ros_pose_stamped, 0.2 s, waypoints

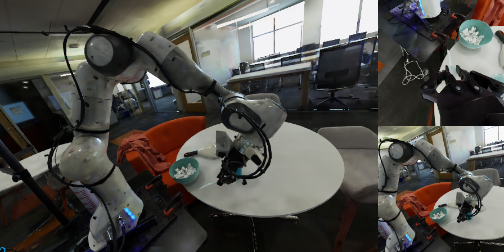R 340 -266 118, -39 47 -79, 78 63 -1, 30. Camera 48 -582 550, 52 77 -37, 74 -62 -25
pose: {position: {x: 0.3400, y: -0.2662, z: 0.1180}, orientation: {x: -0.410, y: -0.852, z: -0.136, w: 0.297}}
gripper: {position: 0.0298}

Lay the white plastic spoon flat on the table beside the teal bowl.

pose: {position: {x: 0.3197, y: -0.2429, z: 0.0413}, orientation: {x: -0.505, y: -0.753, z: -0.235, w: 0.349}}
gripper: {position: 0.0000}
